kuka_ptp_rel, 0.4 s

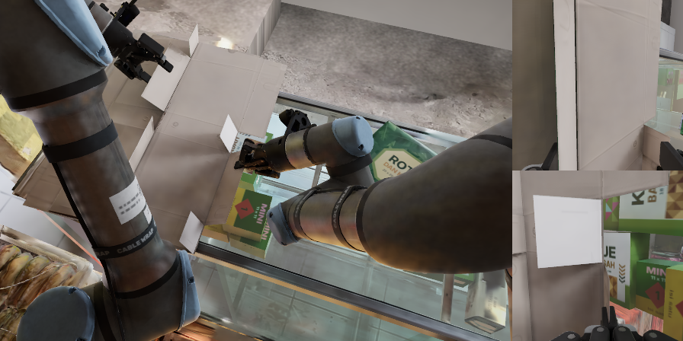R joints -43 -129 -113 10 123 55, 447 192 36, -4 75 -66, 4 -66 -75, 2. L joints -49 -124 -85 -93 56 47, 602 454 90, 5 -71 -70, 4 -70 71, 87. Camera 5 -2 811, 49 17 -86, 32 -95 0

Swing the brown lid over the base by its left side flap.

R: GRIP(0.1)
L: PTP_REL {A1 0.57, A2 -1.08, A3 0.13, A4 0.61, A5 0.29, A6 0.59}
L: GRIP(87.3)
